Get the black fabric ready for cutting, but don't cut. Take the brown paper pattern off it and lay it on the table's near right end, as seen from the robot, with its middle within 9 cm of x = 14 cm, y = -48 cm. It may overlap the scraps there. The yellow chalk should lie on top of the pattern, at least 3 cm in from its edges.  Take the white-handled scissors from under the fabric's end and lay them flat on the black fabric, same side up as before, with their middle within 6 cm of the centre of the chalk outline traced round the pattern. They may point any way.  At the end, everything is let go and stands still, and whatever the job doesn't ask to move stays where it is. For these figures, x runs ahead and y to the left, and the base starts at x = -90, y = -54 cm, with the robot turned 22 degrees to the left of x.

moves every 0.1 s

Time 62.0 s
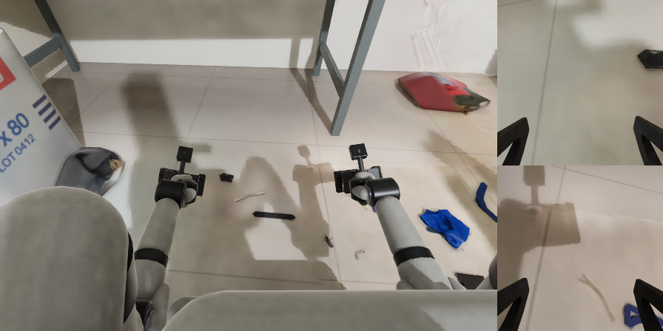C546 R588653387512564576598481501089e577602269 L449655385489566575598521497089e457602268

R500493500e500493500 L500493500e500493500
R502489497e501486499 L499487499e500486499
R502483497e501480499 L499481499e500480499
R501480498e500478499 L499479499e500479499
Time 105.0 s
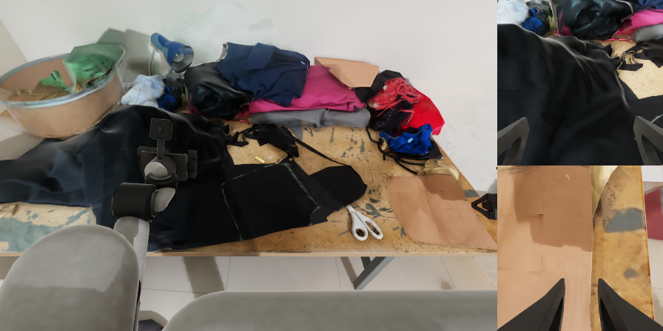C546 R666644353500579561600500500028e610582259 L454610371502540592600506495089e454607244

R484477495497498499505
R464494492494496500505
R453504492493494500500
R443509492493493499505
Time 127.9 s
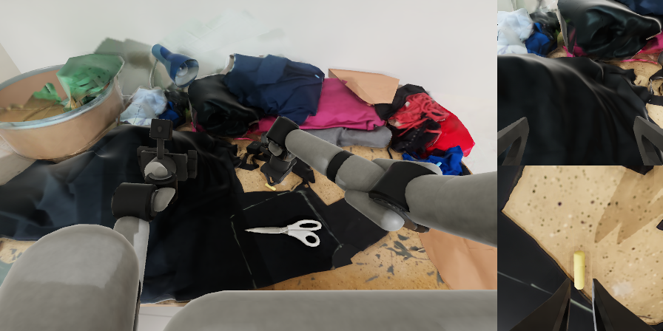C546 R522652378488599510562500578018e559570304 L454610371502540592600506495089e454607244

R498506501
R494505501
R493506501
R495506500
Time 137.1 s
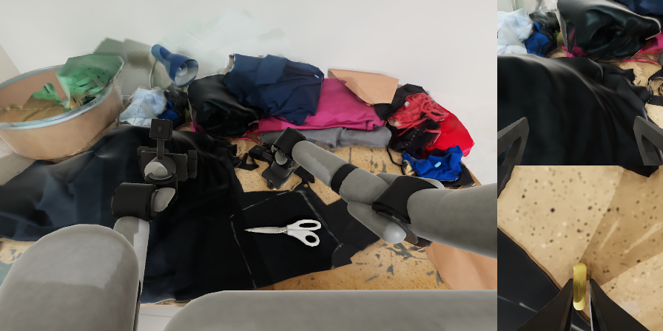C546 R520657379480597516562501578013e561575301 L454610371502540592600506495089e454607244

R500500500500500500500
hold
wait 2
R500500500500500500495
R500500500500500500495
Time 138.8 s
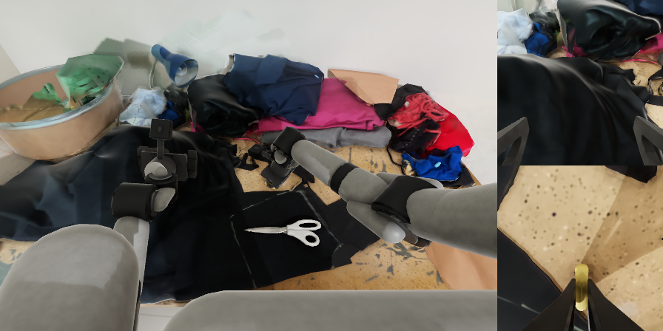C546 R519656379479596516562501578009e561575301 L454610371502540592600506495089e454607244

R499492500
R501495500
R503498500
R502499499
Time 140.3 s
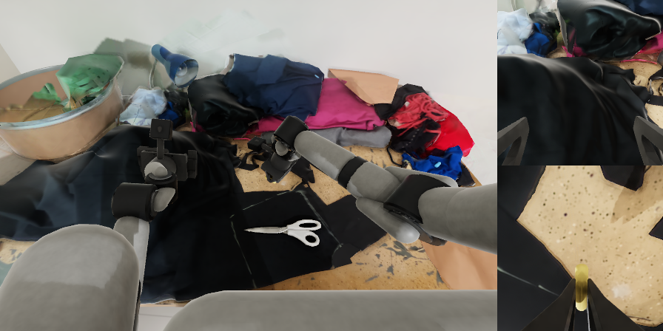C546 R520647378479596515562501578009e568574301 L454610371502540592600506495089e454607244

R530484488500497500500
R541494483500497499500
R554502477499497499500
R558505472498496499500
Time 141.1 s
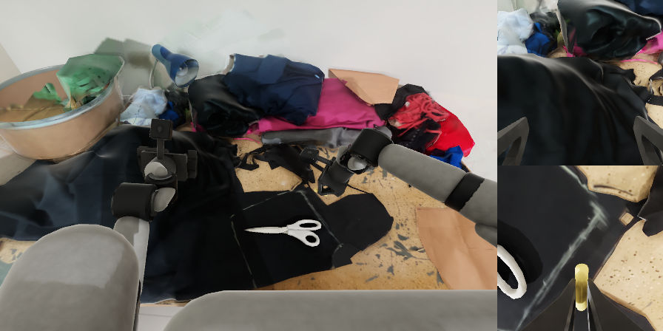C546 R557643360478597513552500586009e604567283 L454610371502540592600506495089e454607244

R557501474500496500500
R556502473500495500500
R557503471499495499500
R556502471499495500500
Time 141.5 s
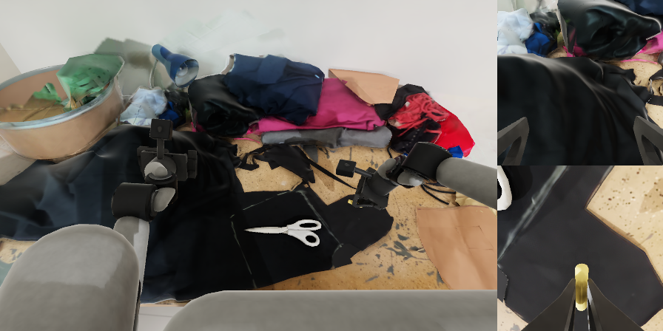C546 R579643350476596512545500589009e616557271 L454610371502540592600506495089e454607244

R555501472499495500500
R557502471499495499500
R555502470499495499500
R557501471499495500500
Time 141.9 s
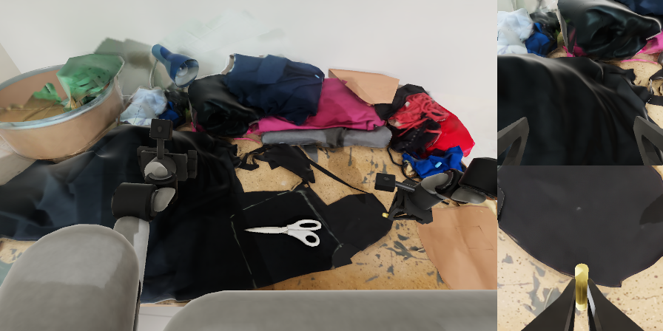C546 R600643340475596510538500592009e623544262 L454610371502540592600506495089e454607244

R558501472499496499500
R557500472499496499500
R554500472500495500500
R555500472500495500500
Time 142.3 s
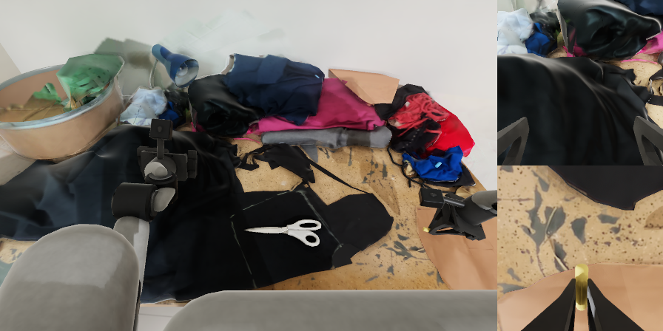C546 R623643329475596509532500595009e624536258 L454610371502540592600506495089e454607244

R548501475499496500500
R540502478499496500500
R524511486500497500500
R515521490
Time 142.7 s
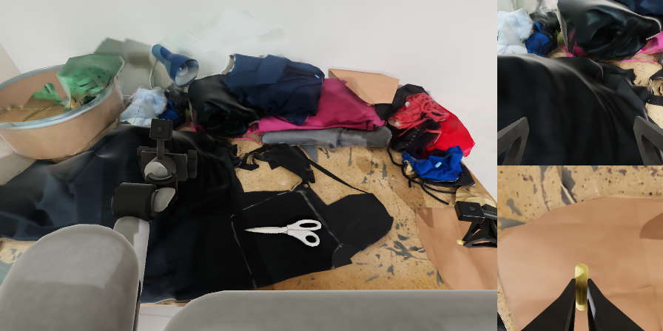C546 R639645322477597507530500596009e625537258 L454610371502540592600506495089e454607244

R504525495
R495527498499498502500
R494521499
R496516500
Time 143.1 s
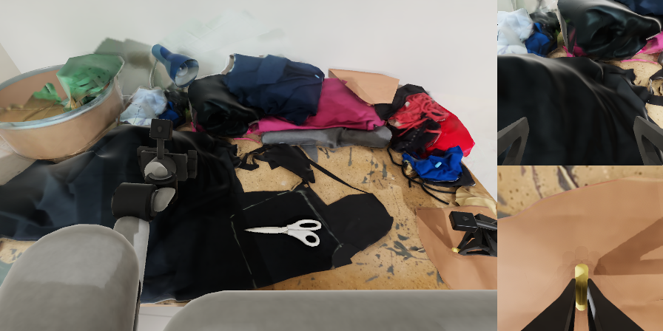C546 R639654321476597506529501596009e624544258 L454610371502540592600506495089e454607244

R497509499
R497504500
R498501499
hold
hold
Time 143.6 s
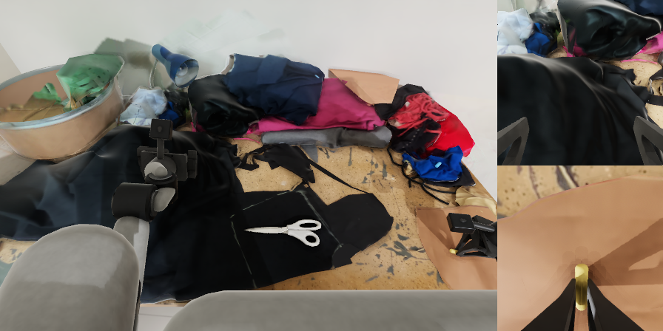C546 R639655321476597506529501596009e624546258 L454610371502540592600506495089e454607244

hold
hold
hold
hold
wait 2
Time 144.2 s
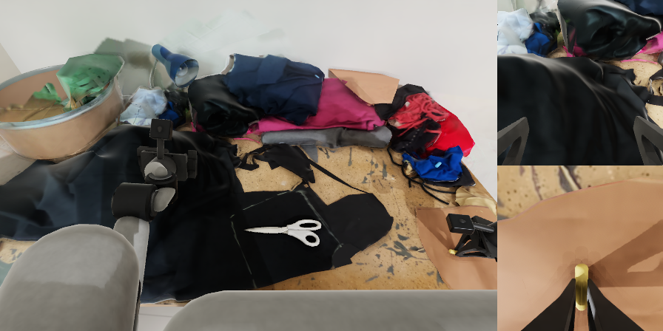C546 R638655321475597506528501596009e624546258 L454610371502540592600506495089e454607244

R500500500500500500520
R500500500500500500520
R500499500500500500512
hold
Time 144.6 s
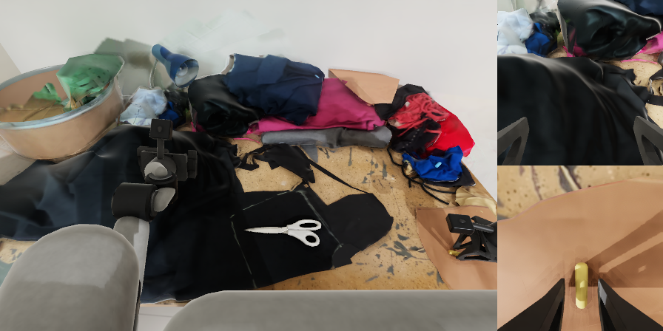C546 R638655321475597506528501596027e624546258 L454610371502540592600506495089e454607244

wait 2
R500488500
R500477499
R502460492503500505500
R506447489505501508500
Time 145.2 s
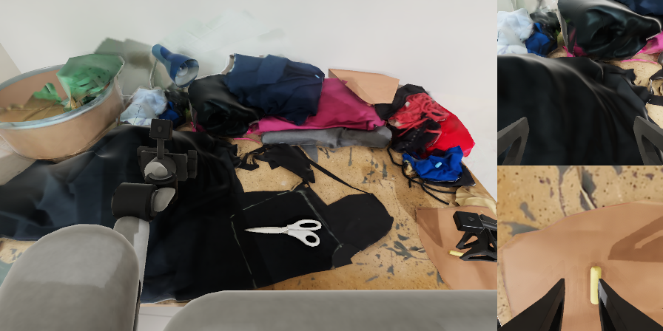C546 R636647317468594506527503596027e625538257 L454610371502540592600506495089e454607244

R510453489505501506500
R509465491504501505500
R503482497503501503500
R502494499
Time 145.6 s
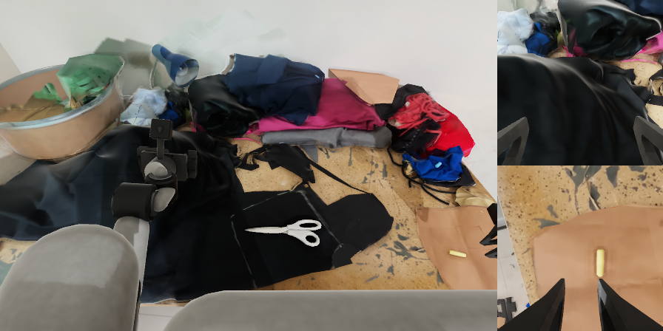C546 R638635314462592510527501596027e624528256 L454610371502540592600506495089e454607244

R502498501
hold
R501499501
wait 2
R501499502
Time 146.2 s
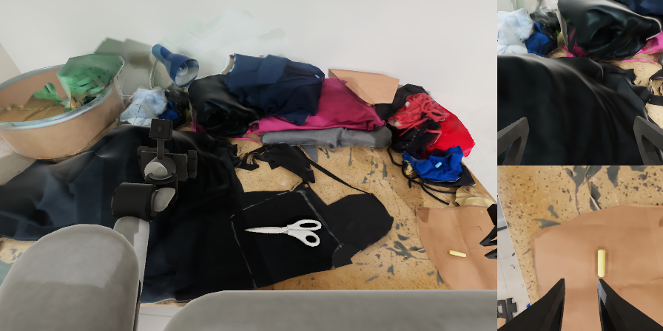C546 R638635314462592510527501596027e624528256 L454610371502540592600506495089e454607244

R500499502
hold
hold
hold
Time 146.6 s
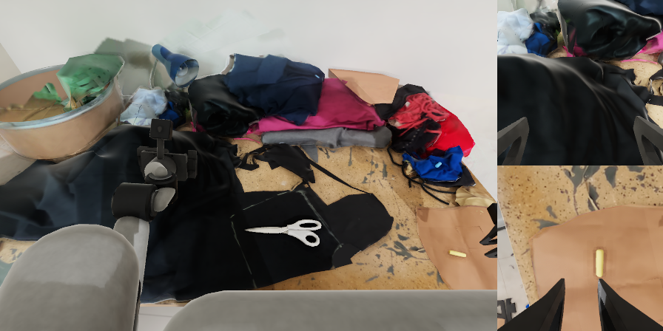C546 R638635314462592511527500596027e624528256 L454610371502540592600506495089e454607244

hold
hold
hold
hold
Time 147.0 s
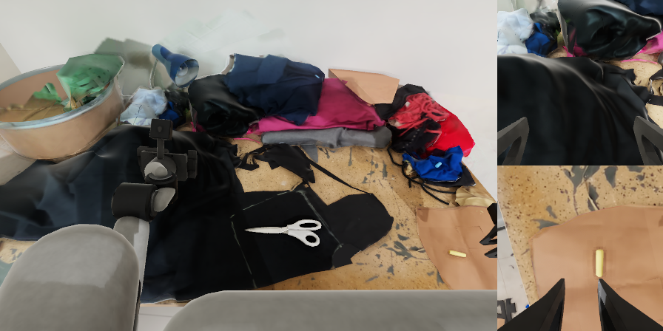C546 R638635314462592511527500596027e624528256 L454610371502540592600506495089e454607244

hold
hold
hold
hold
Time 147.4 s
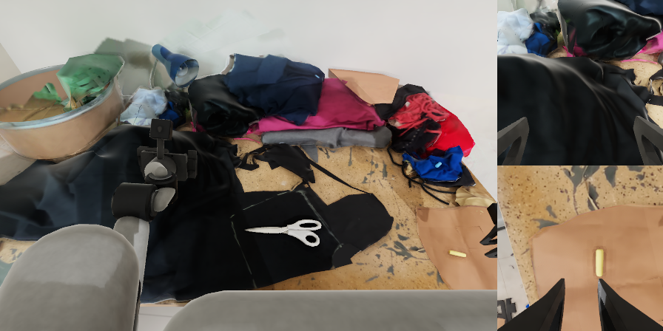C546 R638635314462592511527500596027e624528256 L454610371502540592600506495089e454607244

hold
hold
hold
hold
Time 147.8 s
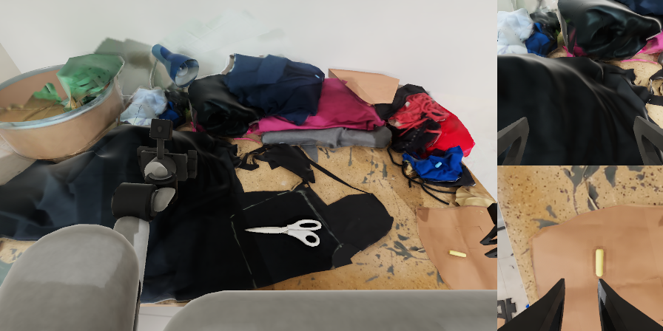C546 R638635314462592511527500596027e624528256 L454610371502540592600506495089e454607244

done
